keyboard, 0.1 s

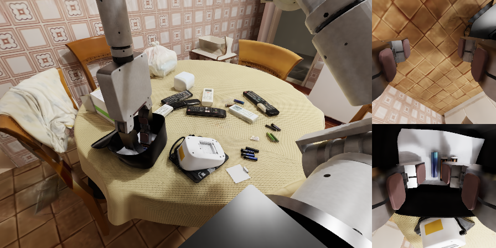R -144 422 410, 0 100 0, 33 0 94, 40. L -613 519 26, 7 100 -4, 99 -7 -8, 102. Base. Head -38 39. Camera 451, 0 63 78, 100 0 0

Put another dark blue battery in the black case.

R> r6 w1 x5
